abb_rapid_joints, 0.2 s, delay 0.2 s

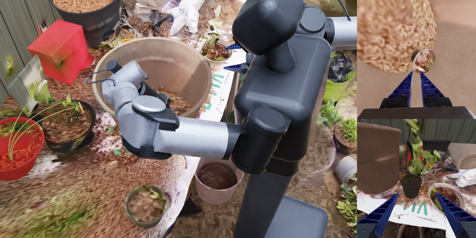R joints 64 -44 -12 -136 6 -16 -48, 241 -323 156, 93 25 -28, 26 -96 3, 103. L joints 74 167 78 -87 137 65 85, 331 50 157, -28 -35 -89, -52 -72 45, 23. Camera -43 785 1269, 24 -55 -80, -92 -40 -1
T_ROB_R: MoveAbsJ [64.0,-43.9,-12.1,-135.9,6.1,-15.7,-47.6], vmax, fine, tool0;
T_ROB_R: g_MoveTo 103.4;
T_ROB_L: MoveAbsJ [74.0,167.2,78.4,-86.6,136.8,65.0,85.4], vmax, fine, tool0;
T_ROB_L: g_MoveTo 22.8;

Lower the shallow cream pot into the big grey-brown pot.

T_ROB_L: MoveAbsJ [69.3,166.7,83.0,-73.6,144.5,84.2,91.8], vmax, fine, tool0;
T_ROB_L: g_MoveTo 22.7;
